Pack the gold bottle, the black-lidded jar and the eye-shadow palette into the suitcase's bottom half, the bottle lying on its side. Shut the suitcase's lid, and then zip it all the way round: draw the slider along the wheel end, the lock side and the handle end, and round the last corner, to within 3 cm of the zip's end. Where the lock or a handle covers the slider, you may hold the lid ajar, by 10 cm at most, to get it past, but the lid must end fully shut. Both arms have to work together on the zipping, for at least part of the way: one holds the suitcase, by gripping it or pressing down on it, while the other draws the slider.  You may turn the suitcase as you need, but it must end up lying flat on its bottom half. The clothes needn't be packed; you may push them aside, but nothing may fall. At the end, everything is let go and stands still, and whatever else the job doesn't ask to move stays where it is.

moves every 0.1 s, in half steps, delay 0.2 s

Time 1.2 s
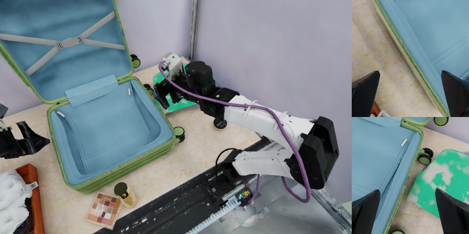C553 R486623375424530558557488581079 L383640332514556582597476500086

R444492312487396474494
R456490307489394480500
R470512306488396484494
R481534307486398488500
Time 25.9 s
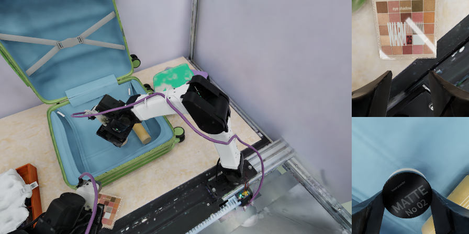C553 R442672352449584517533500595062 L437670276510587549597501478051

R490534497
R493526496
R497522494
R499522493
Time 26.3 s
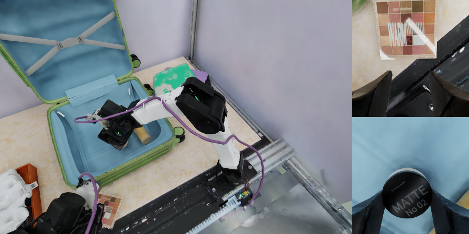C553 R441677353447583518533500595062 L437670276510586549597501478051

R501522494500496496490
R504522493500496496490
R504516493
R501506494
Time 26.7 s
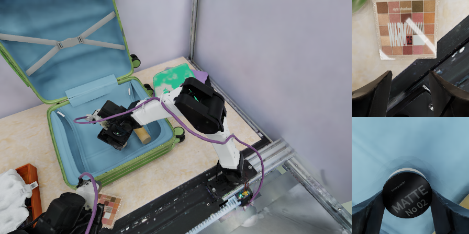C553 R440678353447583518532500595062 L437670276510586549597501478051

R498498496
R498498496
R497498498
hold
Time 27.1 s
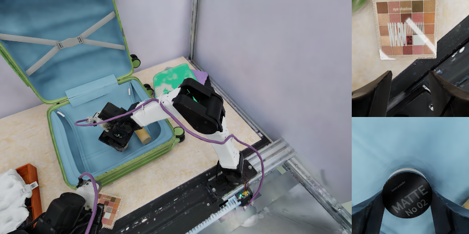C553 R441680352448583517531500595062 L437670276510586549597501478051

hold
hold
R499498502500500500526 L495502502499510506500
R499498502500500500526 L489504503499518511500
R502482501500500500525 L473510508495544525486
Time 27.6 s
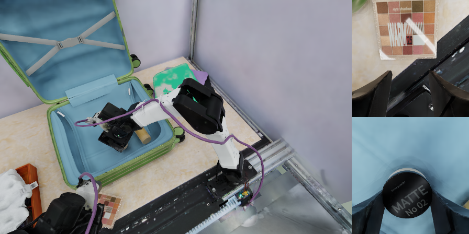C553 R441680352448583517531500595062 L437670276510586549597501478051

R504468500 L458514513493564537486
R511424497 L447518520492586546478
R516382495 L447516525493604549487
R520328493502498504500 L450514531495616545479
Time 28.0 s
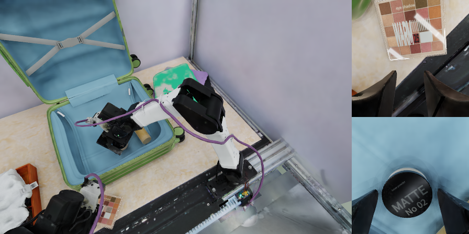C553 R441680352448584517531500595086 L433671276508589545592511461036

R520288489505496507500 L452512535496622544487
R524282465513480510495 L458518538497624537484
R532298444522466510495 L464524539497626533492
R545354408536444509487 L478544531499598522490
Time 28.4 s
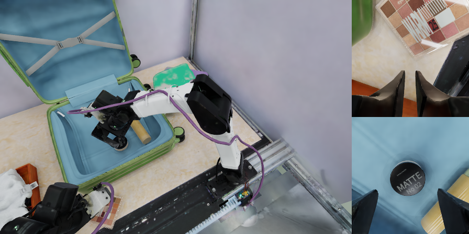C553 R441661351446582517529499596086 L424674279507593537560525424012

R551396386550430510491 L491564520499572513500
R558448374562420517484 L504560514502546505500
R562488374568418522490 L507546511503526499500
R568524392571422533484 L506518517506512497500
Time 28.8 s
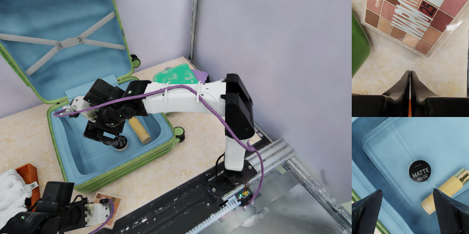C553 R443639336435575511502487599073 L419682281509596528519526405000

R565538406572426543490 L505506515507506495500
R562552427571430554485 L510502506
R557556440567434561491 L514502499
R548554460561442562487 L527502490495494493500
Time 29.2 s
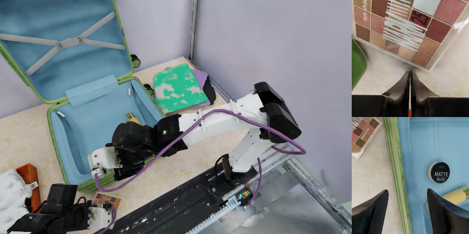C553 R459649314427568500461458582055 L420686283511595530511529405000

R541548473554450563492 L535502483491488488500
R521514487541464558492 L542502475487478483500
R507484495529476551500 L542500471483468481500
R486454501515488543500 L546500471477464480500
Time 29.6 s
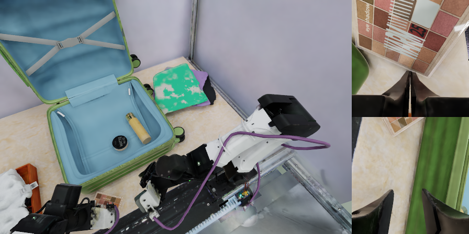C553 R473669306418557490447432550041 L423686283513595530511528405000

R478448502506496533500 L549498470475462479500
R483460502502500522500 L552494477475460479500
R491476504499502513500 L555492481476460477500
R497486505501502507500 L558494480473460478500
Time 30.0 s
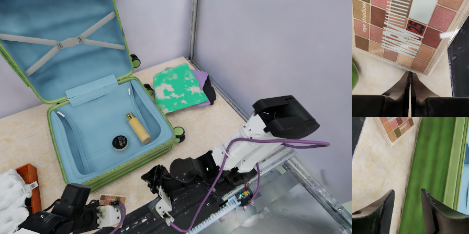C553 R473667305411544487455420539039 L429686280516595525525521405000

R500492504 L559494481475462479500
R502496505 L558496482477466480500
R502498505 L556496483479468481500
R502496505 L537480487484476484500
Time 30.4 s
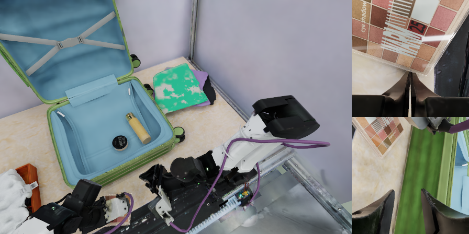C553 R472665305410541486457418539039 L436686279518596519540511409000

R500496504 L524466486487482486500
R500496504 L531442497506492481515
L543420509525498475515
R501504503 L570410523549504466536
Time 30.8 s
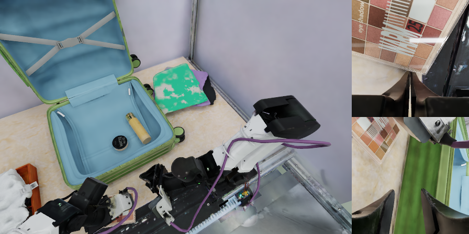C553 R472665305409540487458418539039 L440685277520597517549505413000

L589410534564506460523
L577430535555504467525
L557454533544498475510
L525476528525490484507
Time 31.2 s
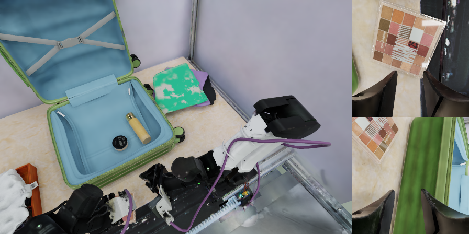C553 R472664305409540487459418539039 L451672280538584538545519413037

L512488523514488492500
L505492516507490495500
L504492514505494496500
L502494508502496497500
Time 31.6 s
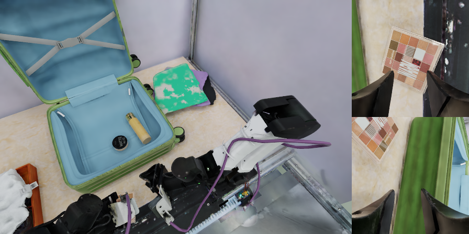C553 R472664305409540487459418539039 L455669283543576549547527416045

L502496508
L502496505
L502498505
L501496503
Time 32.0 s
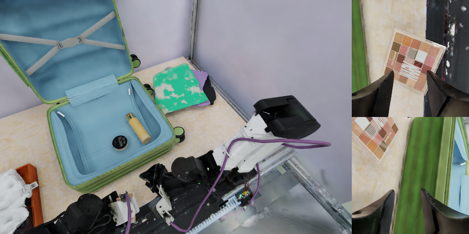C553 R472664305409540487459418539039 L456668284543575550548528417045

hold
hold
hold
hold
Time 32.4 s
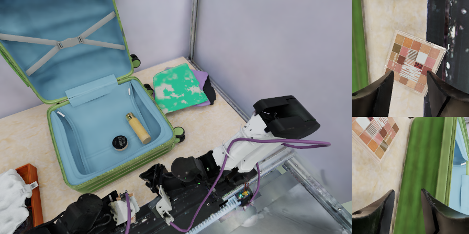C553 R472665305409540487458418539039 L456668284544574551549528417045

R510494506 L500510496500510500500
R523490513 L501520489500520500500
R540482523 L503546474500544500500
R551476527 L505570459500568500500
R553484523 L509570459501570498500
R553500516503494490500 L518558464504564498500
R539522504504492484500 L526536478506548494500
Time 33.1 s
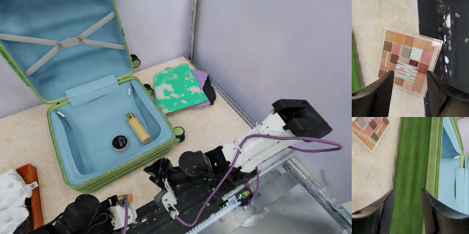C553 R477659310407535490464416542039 L454676281549576543538526411045

R527536497504490481500 L526526487507534492500
R516536493503490483500 L518518492503522495500
R511528493502492488500 L513510494503514495500
R508518491502492492500 L512502500502512497500
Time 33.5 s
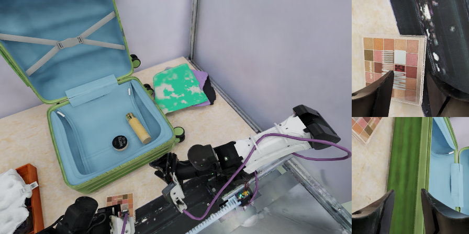C553 R481657312407534490465416542039 L455682278557575534521527406045

R506512490503492495500 L507502504502510497500
R505510491503494495500 L508504514499502497500
R501506494 L509504524499496497500
R500502496 L514498531499492497500
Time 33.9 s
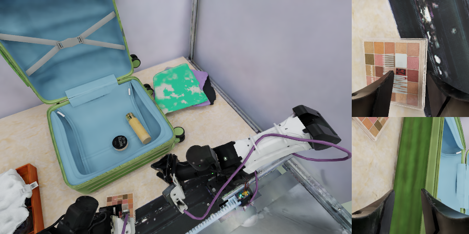C553 R482660312409539489460418540039 L456683279558574534519528406045

R499498497 L516492541502486497500
R499494497 L513490546504480498500
R499494497 L511490550504476498500
R499496497 L511490550504476498500
